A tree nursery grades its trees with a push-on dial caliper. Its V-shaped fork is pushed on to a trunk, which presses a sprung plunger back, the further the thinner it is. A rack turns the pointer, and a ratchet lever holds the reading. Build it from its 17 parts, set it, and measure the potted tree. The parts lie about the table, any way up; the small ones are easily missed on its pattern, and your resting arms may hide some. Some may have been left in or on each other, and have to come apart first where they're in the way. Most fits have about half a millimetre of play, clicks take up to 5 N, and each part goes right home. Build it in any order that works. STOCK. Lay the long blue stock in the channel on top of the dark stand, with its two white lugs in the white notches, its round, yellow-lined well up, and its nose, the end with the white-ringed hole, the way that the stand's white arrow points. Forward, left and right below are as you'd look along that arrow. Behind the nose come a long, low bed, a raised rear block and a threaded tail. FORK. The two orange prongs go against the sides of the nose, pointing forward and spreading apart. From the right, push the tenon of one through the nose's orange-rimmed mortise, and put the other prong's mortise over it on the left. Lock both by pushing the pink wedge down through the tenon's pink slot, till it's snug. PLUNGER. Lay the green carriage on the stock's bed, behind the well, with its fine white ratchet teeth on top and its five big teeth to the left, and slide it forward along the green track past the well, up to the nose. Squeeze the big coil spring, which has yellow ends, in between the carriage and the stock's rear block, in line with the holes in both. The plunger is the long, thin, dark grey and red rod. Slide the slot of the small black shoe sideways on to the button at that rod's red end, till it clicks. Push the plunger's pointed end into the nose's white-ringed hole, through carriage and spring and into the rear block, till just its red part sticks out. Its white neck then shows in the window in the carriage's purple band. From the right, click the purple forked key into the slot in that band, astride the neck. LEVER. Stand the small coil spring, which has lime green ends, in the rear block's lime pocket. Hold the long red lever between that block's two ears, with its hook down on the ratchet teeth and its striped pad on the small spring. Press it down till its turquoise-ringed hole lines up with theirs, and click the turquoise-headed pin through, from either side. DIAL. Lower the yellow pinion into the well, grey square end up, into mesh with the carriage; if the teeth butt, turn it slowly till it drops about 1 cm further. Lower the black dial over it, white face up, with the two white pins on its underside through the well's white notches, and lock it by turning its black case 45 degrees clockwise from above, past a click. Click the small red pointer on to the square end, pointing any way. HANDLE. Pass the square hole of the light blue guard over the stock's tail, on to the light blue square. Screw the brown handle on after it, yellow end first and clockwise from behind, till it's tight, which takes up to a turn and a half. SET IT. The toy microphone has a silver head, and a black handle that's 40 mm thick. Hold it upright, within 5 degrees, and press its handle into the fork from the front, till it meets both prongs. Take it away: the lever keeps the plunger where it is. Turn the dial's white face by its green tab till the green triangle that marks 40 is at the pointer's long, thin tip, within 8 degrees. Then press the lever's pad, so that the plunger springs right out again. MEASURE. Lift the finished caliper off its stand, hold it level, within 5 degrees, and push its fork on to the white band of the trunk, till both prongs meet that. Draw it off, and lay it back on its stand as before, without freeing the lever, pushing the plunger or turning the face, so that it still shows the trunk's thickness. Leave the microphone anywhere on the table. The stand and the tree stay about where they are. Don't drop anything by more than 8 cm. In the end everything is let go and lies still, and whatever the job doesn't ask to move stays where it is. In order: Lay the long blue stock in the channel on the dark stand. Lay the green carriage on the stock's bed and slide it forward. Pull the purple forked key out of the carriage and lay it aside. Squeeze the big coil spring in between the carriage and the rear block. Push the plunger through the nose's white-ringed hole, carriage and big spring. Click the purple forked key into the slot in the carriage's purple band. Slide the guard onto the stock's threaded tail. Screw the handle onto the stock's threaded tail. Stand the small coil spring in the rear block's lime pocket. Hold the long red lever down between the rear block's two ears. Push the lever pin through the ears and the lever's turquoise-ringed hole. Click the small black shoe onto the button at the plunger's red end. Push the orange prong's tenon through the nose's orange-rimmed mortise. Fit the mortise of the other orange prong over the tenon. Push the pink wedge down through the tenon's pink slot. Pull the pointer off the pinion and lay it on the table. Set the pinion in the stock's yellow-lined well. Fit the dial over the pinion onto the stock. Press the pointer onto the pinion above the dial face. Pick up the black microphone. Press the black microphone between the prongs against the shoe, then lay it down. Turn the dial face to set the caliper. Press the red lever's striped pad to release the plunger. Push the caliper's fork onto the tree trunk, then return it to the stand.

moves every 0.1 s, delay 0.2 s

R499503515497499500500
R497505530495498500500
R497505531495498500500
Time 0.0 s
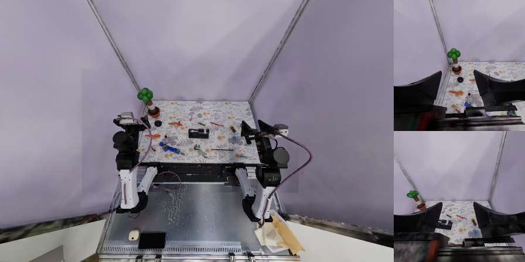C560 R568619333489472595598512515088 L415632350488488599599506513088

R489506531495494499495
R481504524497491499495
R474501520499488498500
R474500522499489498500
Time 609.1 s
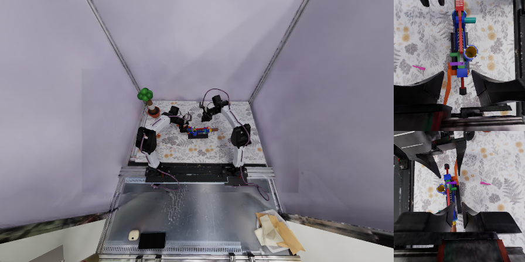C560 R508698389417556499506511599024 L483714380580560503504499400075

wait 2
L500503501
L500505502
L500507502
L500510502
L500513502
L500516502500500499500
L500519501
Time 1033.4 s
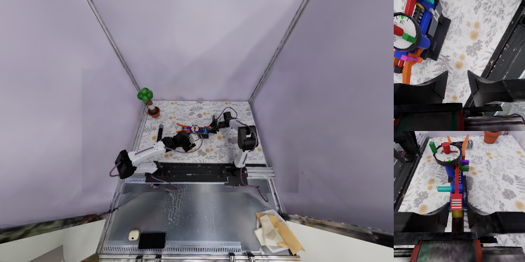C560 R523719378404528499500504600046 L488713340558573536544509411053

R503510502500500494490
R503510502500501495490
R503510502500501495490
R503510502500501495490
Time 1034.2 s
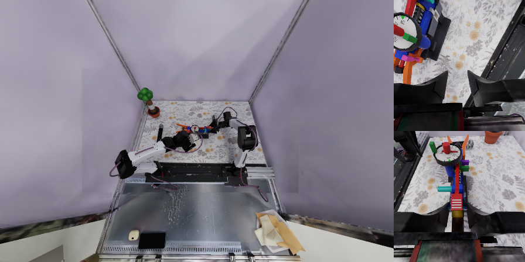C560 R523719378404529498499504600046 L488713340558573536544509411053

R503510502499501495490
R503510502499501495490
R503509502500502495490
R503510502500502495490
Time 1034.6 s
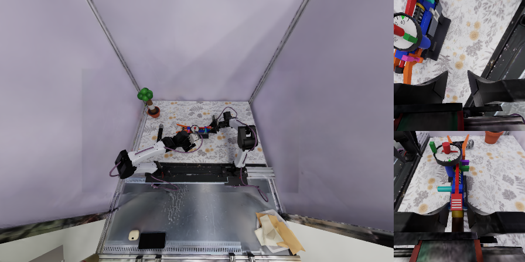C560 R523719378404529497499504600046 L488713340558573536544509411053

R503509502500502495490
R503508501499501495490
R503507499499501495490
R504505499499501495490
R504503499499501495490
R504501499499501495490
R504500500499501495490
R504500501499501495490
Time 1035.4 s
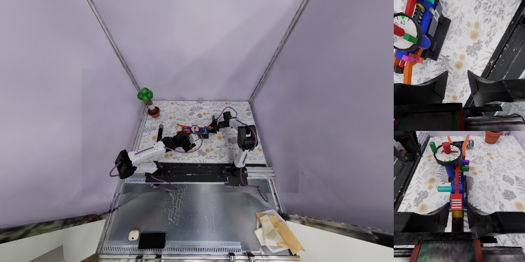C560 R523719378404529497498504600046 L488713340558573536544509411053

R503500501499502496490
R503501501499502496490
R503501500499502497490
R503503499499503497490
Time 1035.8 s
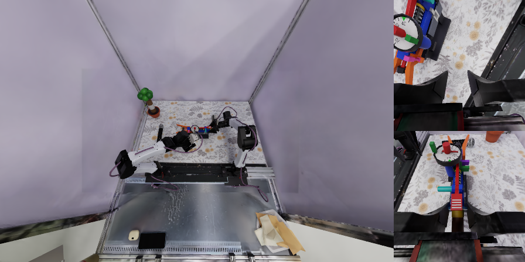C560 R523719378405531497498503600046 L488713340558573536544509411053

R503504498499503497490
R503504498499502497490
R504505497499502497490
R504505497499501497490
R504506497499500497490
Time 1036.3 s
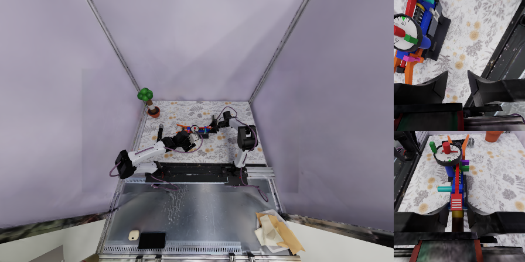C560 R523719378405531497499504600046 L488713340558573536544509411053

R504506497499500497490
R504506498499499497490
R504507498498499497490
R504507498498499497490
R504507499499499497490
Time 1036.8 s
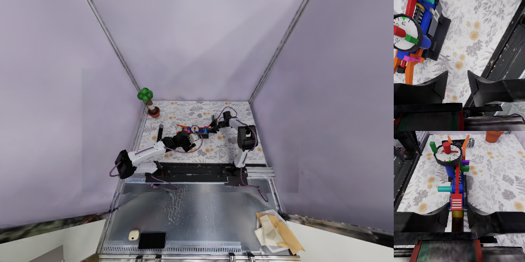C560 R523719378405531497498503600046 L488713340558573536544509411053

R504507501499499497490
R503508502
R503508503499501497490
R503509501500502498490
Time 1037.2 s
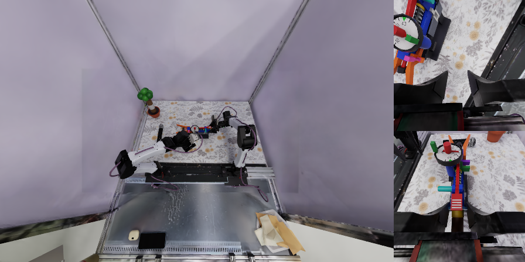C560 R523719378405531495496504600046 L488713340558573536544509411053

R502510499500502498490
R502511499500502498490
R503511499500502497490
R503510499499502497490
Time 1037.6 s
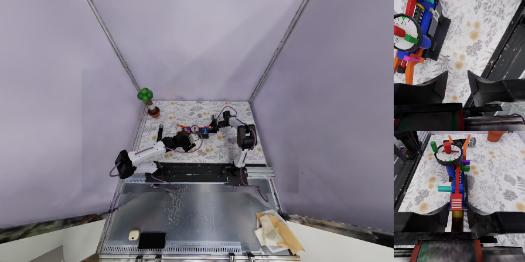C560 R523719378405531495496504600046 L488713340558573536544509411053

R503510499499502497490
R503510499499502497490
R503510499500502497490
R503510499500502497490
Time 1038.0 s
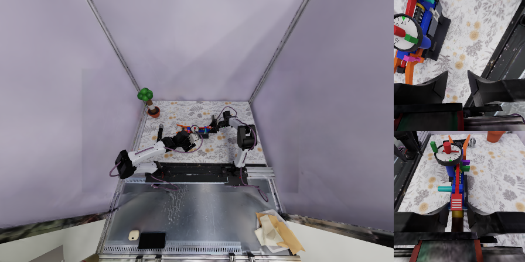C560 R523719378405531496497504600046 L488713340558573536544509411053

R502510499500501497490
R503510499499501497490
R503510499499501497490
R503510499499502497490
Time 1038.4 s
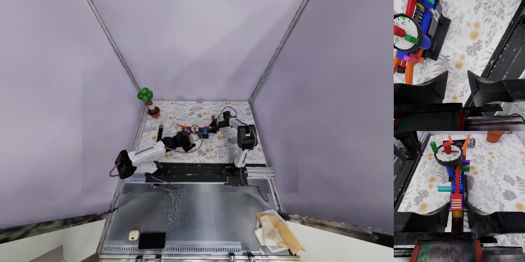C560 R523719378405530496497503600046 L488713340558573536544509411053

R503510499499501497490
R503510499499501497490
R504509499499502496490
R504507498498502496490
R505506498498502496490
R505504497498501496490
R505502497498501496490
R505501497498501496490
R505501498498500496490
R505501498498500497490
R505502499498500497490
R504499500
R504494501
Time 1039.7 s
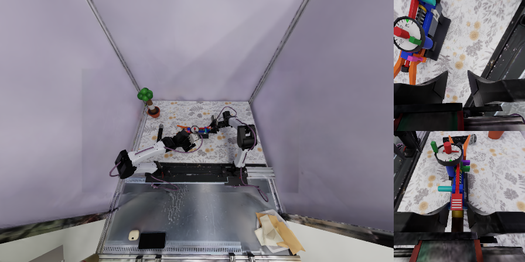C560 R523721377406534495496504600046 L488713340558573536544509411053

R503492501
R503492502
R503493502500501502490
R503493502501502502490
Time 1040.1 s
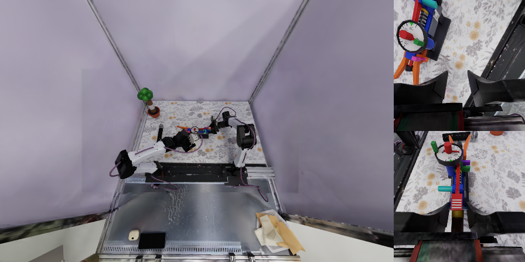C560 R523723377406535494496505600046 L488713340558573536544509411053

R502494502501503502490
R502494501501503502490
R502494501501504502490
R503493499501504501490
R503494498501504501490
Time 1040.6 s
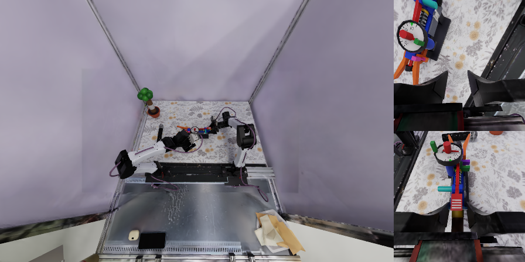C560 R523723378406534495497506600046 L488713340558573536544509411053

R504495497501502501490
R505496497
R504496498500500500490
R504497500
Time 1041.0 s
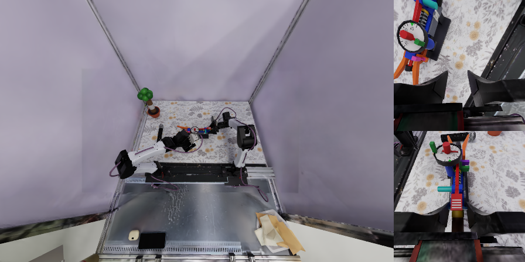C560 R523723378406534497498504600046 L488713340558573536544509411053

R504497500
R504497500
R504497500
R504497500
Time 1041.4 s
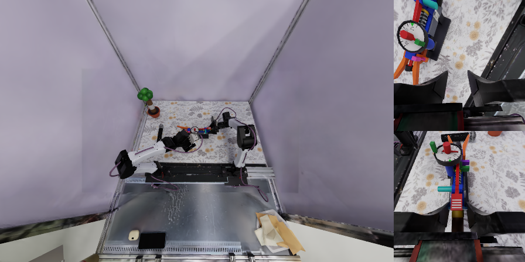C560 R523723377406534497498504600046 L488713340558573536544509411053

R504497500
R504497499
R503497499
R502497499
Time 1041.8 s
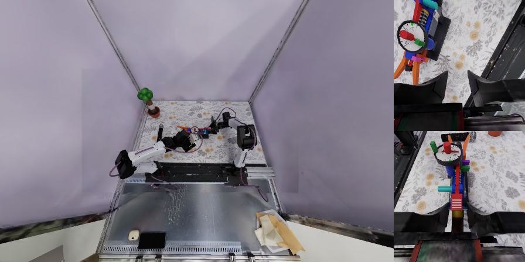C560 R523723377406534496497503600046 L488713340558573536544509411053

R502497499
R502497499
R502498499
R502498499
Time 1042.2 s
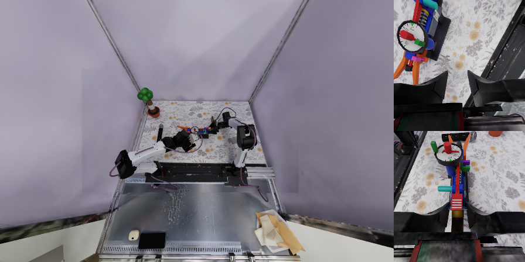C560 R523723377406534496497503600046 L488713340558573536544509411053

R502498499
R501498499
R501498499
R501498500
R501498500
R501498500
R501498500
R501498500
R501498500
R499499501
R498500501
R497502501500499501490
R496504500
R496503500
R496503500
R496503500
R496503500
R496503500
R496503500
R496503500
R496503500
R496503500
R497503500
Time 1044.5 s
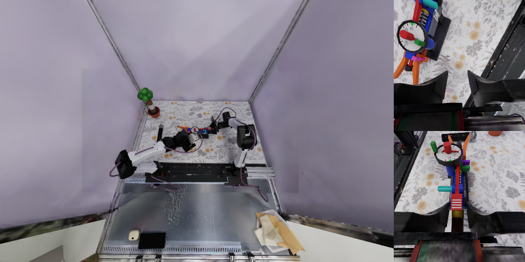C560 R523723377406534496497504600046 L488714340558573536544509411053

R497502500
R497502500
R498502501
R499502501
R499502501
R499502501
R499502501
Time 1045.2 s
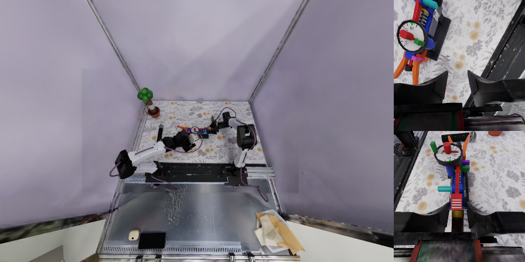C560 R523723377406533496498505600046 L488714340558573536544509411053

R499502501
R499502501
R499502501
R499502501
R499502501
R500500501500500500490
R501499502
R501499499500500500519
R501500497499500500519
R506496494499499500518
R512494491
R519489491497499498500
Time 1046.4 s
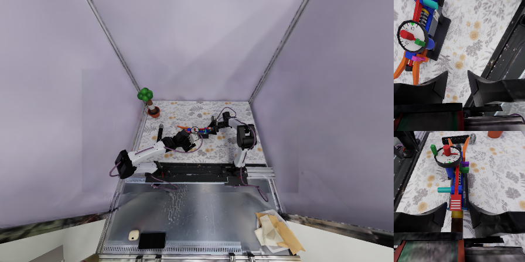C560 R523722378405532496497505600063 L488714340558573536544509411053

R523486491497500497500
R527483496498501497500
R528483497498501497500
R520489494498500497500
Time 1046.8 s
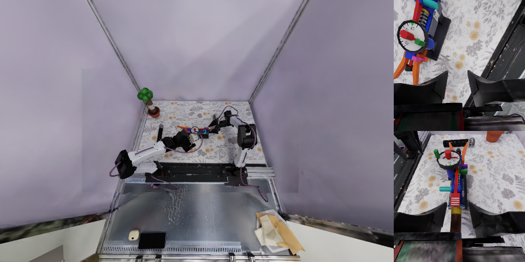C560 R526718379405531496497503600063 L488714340558573536544509411053

R513496490496500497500
R506502485495499497500
R505503486495499497500
R504503487496499497500
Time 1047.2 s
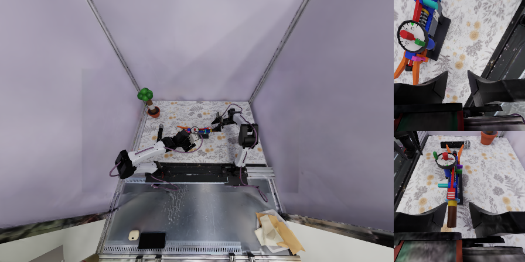C560 R531714382405530498498500600063 L488714340558573536544509411053

R504503488496499497500
R503502490496500497500
R503502492497500497500
R503502494498500497500
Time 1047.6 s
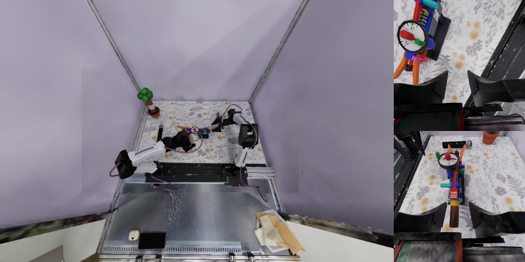C560 R531714380405531497497502600063 L488714340558573536544509411053

R503502496
R503502497
R502502499
hold
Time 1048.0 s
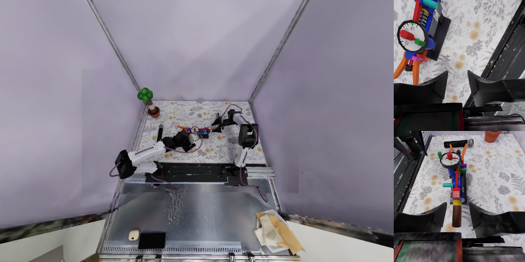C560 R531714379405531496497505600063 L488714340558573536544509411053

hold
R501498501
R500497501
R500497501
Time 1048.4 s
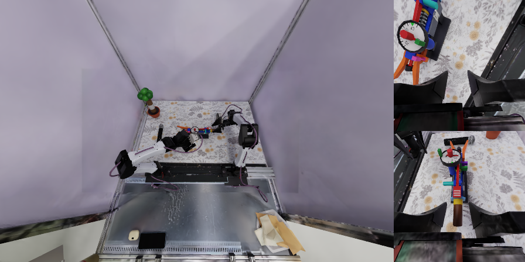C560 R532715378406533495497506600063 L488714340558573536544509411053

R500498501
hold
hold
hold
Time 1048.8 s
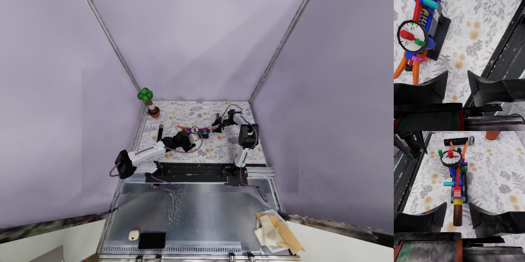C560 R532714378406533496497505600063 L488714340558573536544509411053

hold
hold
hold
hold
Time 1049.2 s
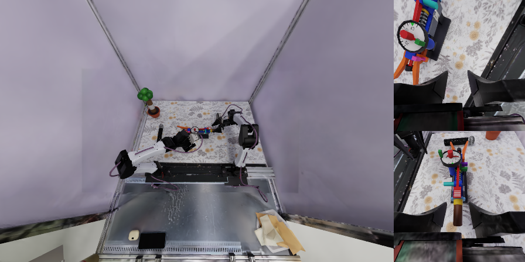C560 R532714378406533496497505600063 L488714340558573536544509411053

hold
hold
hold
hold
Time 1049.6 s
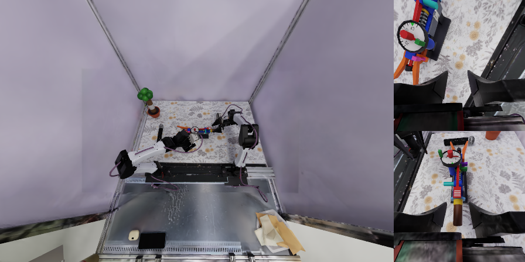C560 R532714378406533496497505600063 L488714340558573536544509411053

hold
hold
hold
hold
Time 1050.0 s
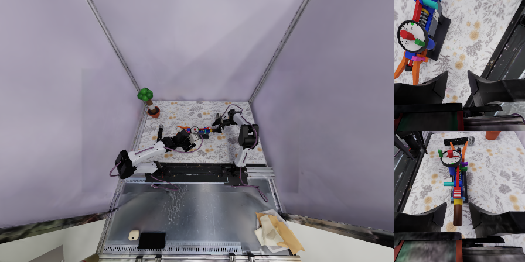C560 R532714378406533496497505600063 L488714340558573536544509411053

done
